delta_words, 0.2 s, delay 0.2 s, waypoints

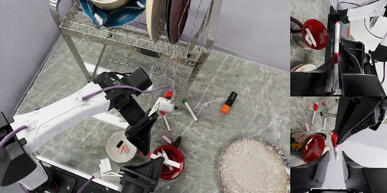R 33 569 7, 33 31 89, 12 -95 29, 38. L 9 563 42, 63 32 -71, -12 -86 -49, 11. Camera 760, 0 94 34, 100 0 0

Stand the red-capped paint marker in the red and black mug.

R right 4 down 3 away 10 tipnear 1 tipleft 2 close 1 L right 0 tipaway 0 close 11
